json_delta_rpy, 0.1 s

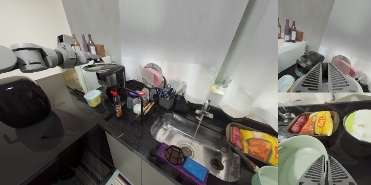R 171 -690 271, 64 -22 -74, -45 -88 -13, 9. L 742 263 706, 91 -31 -27, -24 -93 27, 16. Base. Camera 60 25 894, 84 -2 -54, -3 -100 -1

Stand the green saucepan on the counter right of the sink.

{"right": {"position": {"x": -17.2, "y": -5.3, "z": 1.2}, "rotation": {"roll": -0.1, "pitch": 0.2, "yaw": 0.1}, "grip": 0.00}, "left": {"grip": 0.00}}
